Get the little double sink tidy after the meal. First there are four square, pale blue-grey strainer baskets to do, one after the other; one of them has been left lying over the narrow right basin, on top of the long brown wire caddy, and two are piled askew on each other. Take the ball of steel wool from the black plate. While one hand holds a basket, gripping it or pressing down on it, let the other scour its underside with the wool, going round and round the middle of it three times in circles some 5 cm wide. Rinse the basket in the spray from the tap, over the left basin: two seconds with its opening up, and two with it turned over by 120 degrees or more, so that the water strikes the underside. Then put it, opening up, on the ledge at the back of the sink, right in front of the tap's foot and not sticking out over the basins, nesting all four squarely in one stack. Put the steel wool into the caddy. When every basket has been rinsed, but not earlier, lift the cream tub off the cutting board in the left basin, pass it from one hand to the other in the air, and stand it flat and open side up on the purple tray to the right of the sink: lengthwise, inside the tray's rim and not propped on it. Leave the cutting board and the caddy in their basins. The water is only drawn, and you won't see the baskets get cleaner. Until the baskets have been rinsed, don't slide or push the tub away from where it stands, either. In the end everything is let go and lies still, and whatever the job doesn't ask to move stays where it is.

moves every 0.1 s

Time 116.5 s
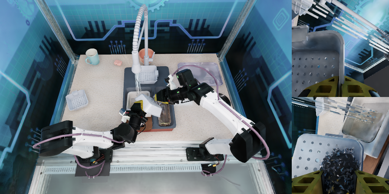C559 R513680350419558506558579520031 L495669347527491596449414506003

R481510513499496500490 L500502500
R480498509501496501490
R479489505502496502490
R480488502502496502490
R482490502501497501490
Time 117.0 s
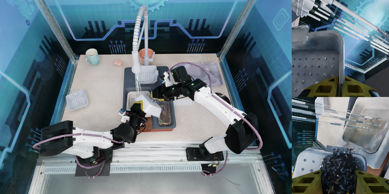C559 R508680354419558505558579521031 L495670347527491596450413506003

R483489500
R482487498
R486490497
R491495496
R495501497
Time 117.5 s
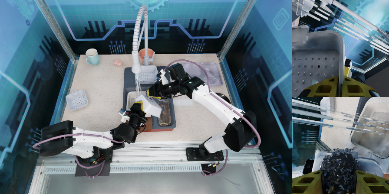C559 R504676355418557504556579523031 L495670347527491596450414506003

R496502498
R496502498
R496502498
R497502497
R498503497
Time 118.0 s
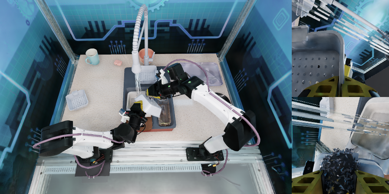C559 R504676355418557505557579523031 L495670347527491596450414506003

R499503496
R499503496
R500503496
R500503497
R500503497
R504499499
R508495502
R518489499 L500499502
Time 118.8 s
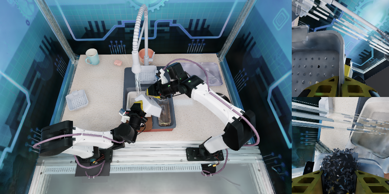C559 R504675355419559504558578522031 L495669347527491596449414506003

R528484496 L499501503
R535484485500499500490 L493503512501499500498
R538479476502499500490 L487505520501498500498
R529476479506499502490 L486507519501497500498
R529479475506499502490 L481510523502497500498
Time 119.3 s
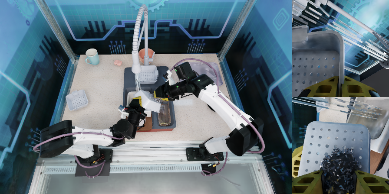C559 R513671348421561501560578519031 L494667352525488596446416503003

R530486475505499501490 L476512527502498501498
R527492481504500501490 L477515523501498502498
R524496480 L474517520501498503498
R520498483 L477517515501500503498
R519498486503500501490 L475517516501500503498
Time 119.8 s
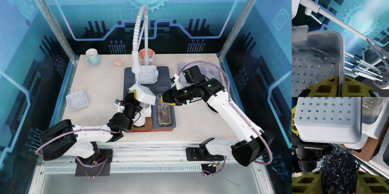C559 R521669340421562500561577519031 L486667361521484596445417498003

R515496491504500502490 L479516512
R512496495504500502490 L482515507500500502498
R509497498504501502490 L483514505
R508498499505501502490 L481515505500499502498
R508497500505501502490 L481516504
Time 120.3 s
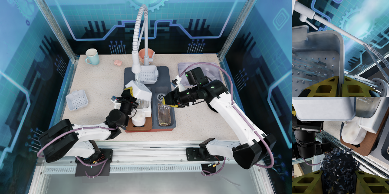C559 R523669338422562499561577519031 L482667366521482596445417496003

R508497501505501502490 L482515503
R507496501505501502490 L483515503
R507496502506501503490 L485515501499499503498
R507496503506501503490 L485515500499498502498
R506496503506501503490 L485515500
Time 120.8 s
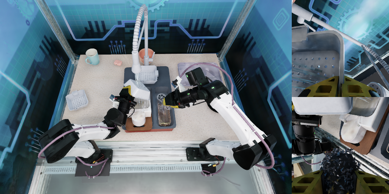C559 R523669337422563499561577519031 L480667367521480596444417495003

R506496503505501503490 L485515500499498503498
R504495503505501503490 L486517500498498503498
R502496503504500502490 L489518498497498503498
R499497503503500502490 L489517498497498503498
R498499504 L489518498497498503498
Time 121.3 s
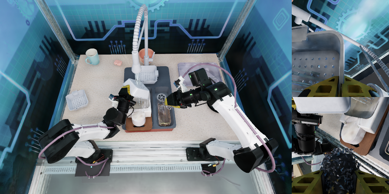C559 R525668337421561502560577521031 L479667368521479596444417494003

R499499503 L489518498497498503498
R499499502 L490514498498498503498
L494507499
L496501500
L497499500
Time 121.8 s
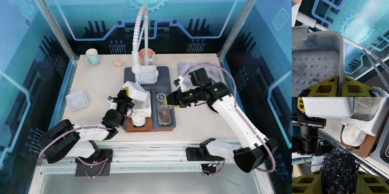C559 R524668338420560503559577522031 L476671368520482596446416495003

L498499500
hold
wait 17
L500500500500500501498
L502499501499500507498
L505498501499500512498
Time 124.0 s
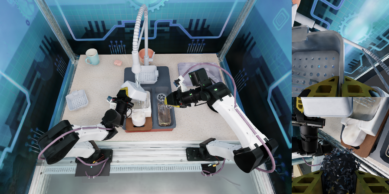C559 R524668338420560503559578522031 L476670367520482596448415494003

L509498502499501520498
L514498504498502526498
L518496506498503529498
L521495505499505531498
L522499505499506532498
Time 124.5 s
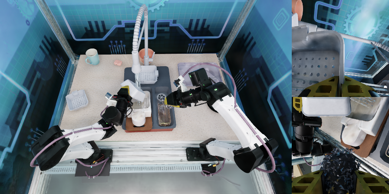C559 R524668338420560503559578522031 L478668368523488596473404494003

L522502504498507533498
L522502504498507533498
L522500504499508532498
L522501503500508532498
L521502503500509532498
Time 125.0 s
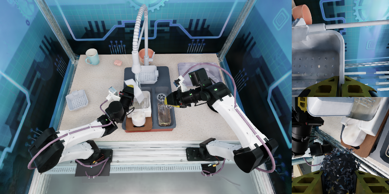C559 R524668338420560503559578522031 L484670369531499595510401496003

L521502502500509532498
L521502502500510531498
L520503501501510531498
L521505501500511531498
L521507501500511531498
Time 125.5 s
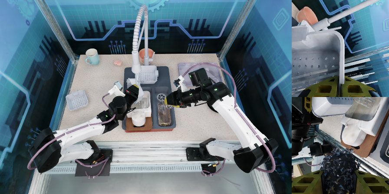C559 R524668338420560503559578522031 L489670369538510592543410492003

L521509501500512531498
L521513500500513531498
L520516500500513532498
L520515499500514531498
L519514499501514530498
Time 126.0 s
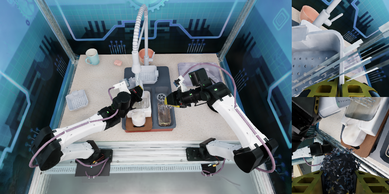C559 R524668338420560503559578522031 L494674369543523587570430484003

L518514498501514529498
L517515497501515529498
L516515496501515529498
L515515495501516529498
L514516494501517528498
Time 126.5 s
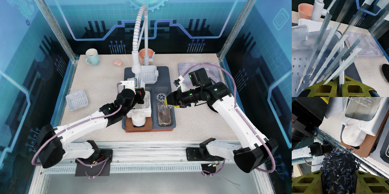C559 R524668338420560503559578522031 L497678367546536581585457470003

L513517493500518528498
L512517493500518528498
L511517493500518527498
L509516493501519527498
L508517492500519526498
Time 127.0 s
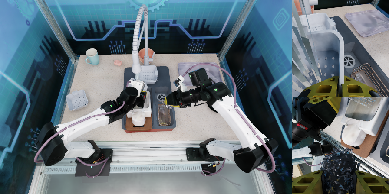C559 R524668338420560503559578522031 L498684364548549573587486453003

L506517492500520526498
L506517492500520525498
L504517491500520525498
L503517492499520524498
L502512495499515518498
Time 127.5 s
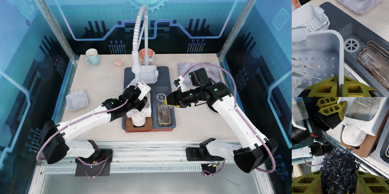C559 R524668338420560503559578522031 L498689361547561564576509436003

L502511496498514516498
L501511496498514515498
L501510496498514515498
L501510495498515515498
L500510495497515515498
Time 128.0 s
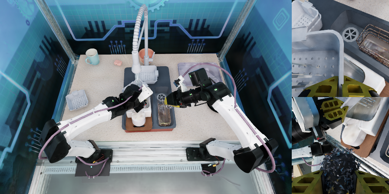C559 R524668338420560503559578522031 L497692359545569557560523424003

L501508496497512512498
L502507498497508509498
L503506498497505505498
L504504499496503503498
L504503500496502502498
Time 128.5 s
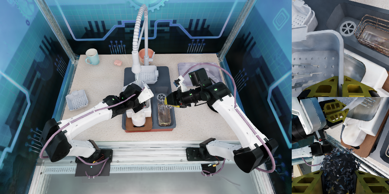C559 R524668338420560503559578522031 L496693358543573553552528419003

L504502500496502501498
L503502501
L502501500
hold
hold
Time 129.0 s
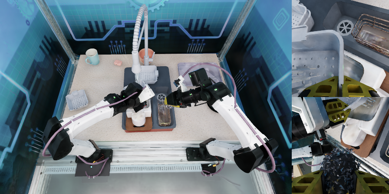C559 R524668338420560503559578522031 L497694358544575550551525418003

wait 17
L500500501
L499500503
L497499512503503498498
L495497521504506496498
L492496532507512496498
L492497537510518497498
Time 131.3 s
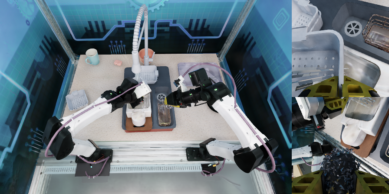C559 R524668338420560503559578522031 L492694366546573551550526417003

L499498525509518498498
L503497523510522499498
L505495525511526500498
L507493531510527500498
L507491534510526500498
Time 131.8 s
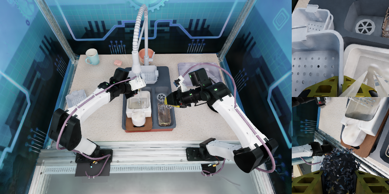C559 R524668338420560503559578522031 L488695380554571546532533411003

L517489527508525498498
L522490521505523497498
L526493516501519496498
L525497514498516496498
L523502511496513497498
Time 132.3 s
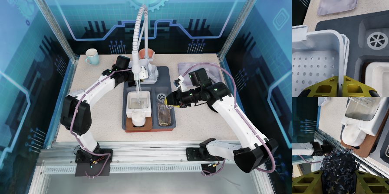C559 R524668338420560503559578522031 L496690394565565539516539409003

L520505508495510498498
L515507504495508499498
L512509501495507500498
L510509500495507501498
L509510499495507501498
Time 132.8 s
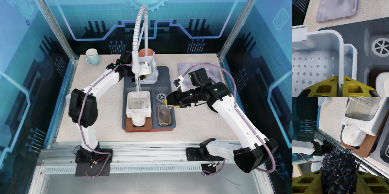C559 R524668338420560503559578522031 L501691400567566535511537408003

L508511498495506501498
L507511496495506501498
L506511496495506501498
L506511497496506501498
L506511496496505501498
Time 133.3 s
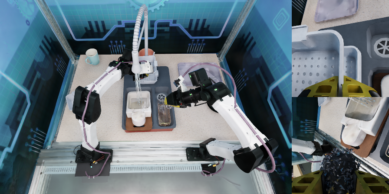C559 R524668338420560503559578522031 L503692402567567532508536407003

L504510494496505501498
L503509493496504501498
L503507492496504500498
L503507492497504500498
L503507492497504500498
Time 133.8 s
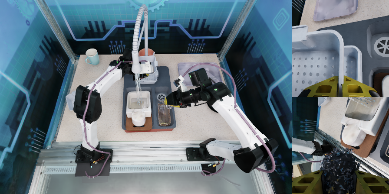C559 R524668338420560503559578522031 L503693402567568531507536407003

L503507492497504500498
L502507493497503500498
L501506495497502500498
L501504496
L500502498
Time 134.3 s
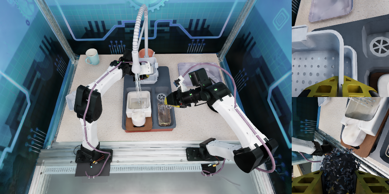C559 R524668338420560503559578522031 L503694401567569527504533406003

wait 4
L500504500
L500507501498499501498
L500513501497499502498
L500516501497499503498
L500516501497499504498
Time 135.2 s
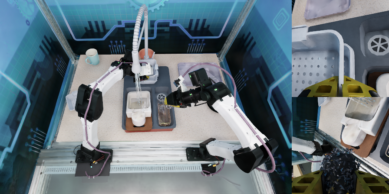C559 R524668338420560503559578522031 L504698401567570525504530405003

L500511501498498503498
L501509502498498503498
L501507502499498503498
L501508502499498504498
L501507502499498504498
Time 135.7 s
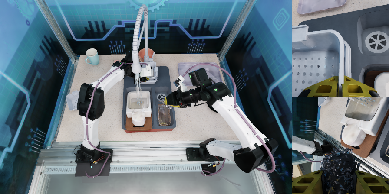C559 R524668338420560503559578522031 L503703400565573522503527404003

L501504502500498503498
L501502502501498503498
L501501502501498503498
L501501502501498503498
L501500502501498503498
L501500502501498502498
L501499502501498502498
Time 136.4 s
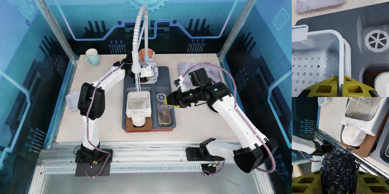C559 R524668338420560503559578522031 L503704401564574522503526404003

hold
hold
hold
hold
hold
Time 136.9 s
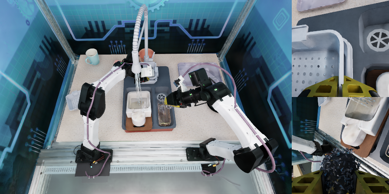C559 R524668338420560503559578522031 L504703401563574523503527404003

hold
hold
hold
L500500499500500500526
L500500499500500500526
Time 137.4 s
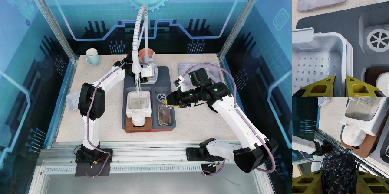C559 R524668338420560503559578522031 L504703401563574524504527404019

L500500499500500500517
L500501499
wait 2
L500500499
L500500499
L500491497502500499500
L500482495504500498500
L495472493505497498500
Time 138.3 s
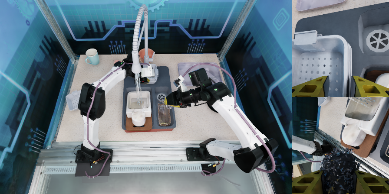C559 R524668338420560503559578522031 L504703401563574523504527404027

L489461492507493497500
L479457494506486497500
L471457498505480498500
L465467503504475499500
L459477505502472500500
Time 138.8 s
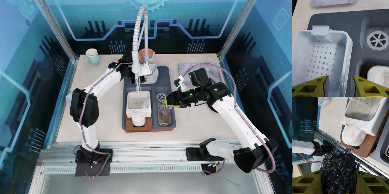C559 R524668338420560503559578522031 L498694397558574535520528406027

L454486506500470500500
L450486508501468500500
L447487508502467499500
L447487507503468499500
L446489505504468499500
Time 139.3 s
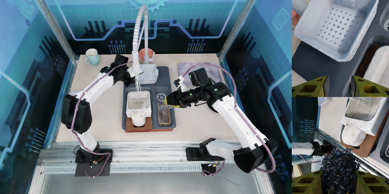C559 R524668338420560503559578522031 L481695396540578548551524418027

L446490505504468499500
L445493502504468500500
L445494501505469500500
L458491502506476499500
L458492501506476499500
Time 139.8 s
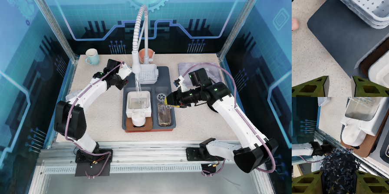C559 R524668338420560503559578522031 L465698394521580556575523438027

L456492500506475499500
L461492499506479500500
L457492497507477500500
L455493495507476500500
L460493495507479500500
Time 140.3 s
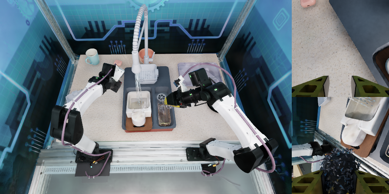C559 R524668338420560503559578522031 L452701391507581559588523458027

L458494494507478501500
L456495493507476501500
L461494493507479501500
L457495492507477501500
L456496489508476501500
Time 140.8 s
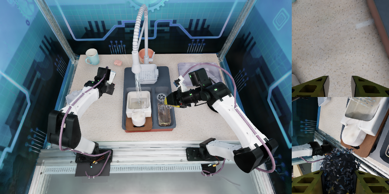C559 R524668338420560503559578522031 L440704387492581559595524480027

L461496490508479501500
L459497488508477501500
L457497488508476501500
L461497489508478501500
L459498486507477502500
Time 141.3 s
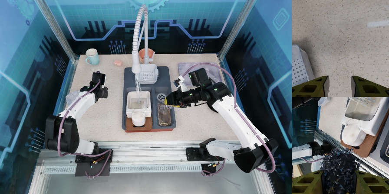C559 R524668338420560503559578522031 L428708381478580556597524504027

L460499486508477502500
L461499486507479503500
L464498486507480503500
L470496488507483503500
L473495489507485503500
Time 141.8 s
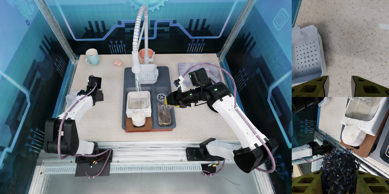C559 R524668338420560503559578522031 L419712376466579551594525523027

L475494490507487503500
L478494492507488503500
L480493493506489503500
L481493493506490504500
L481494493506491504500
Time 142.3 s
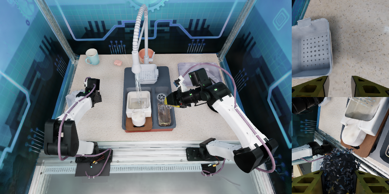C559 R524668338420560503559578522031 L415713374461578548591525533027

L481495492505491504500
L482494493505492503500
L485492495505493503500
L487492496505494503500
L488491496505495504500
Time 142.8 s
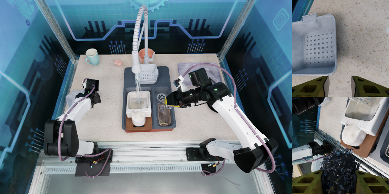C559 R524668338420560503559578522031 L413714372459578547590525537027

L489491497505496504500
L489492497505496504500
L491492498504497503500
L493495499503498502500
L497498500
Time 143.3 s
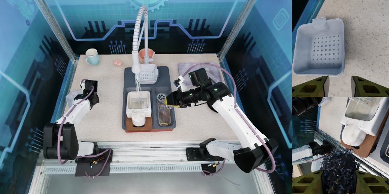C559 R524668338420560503559578522031 L410711372455575549587526541027

hold
hold
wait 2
L499504503
L498507505
L493516512
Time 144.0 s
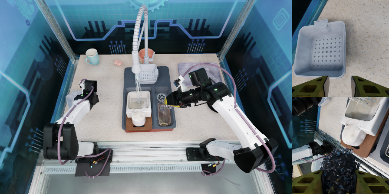C559 R524668338420560503559578522031 L409711373454573550587525543027

L490525517498500500500
L487534521496501500500
L488536522497502499500
L493525518499503499500
L495522518500504498500
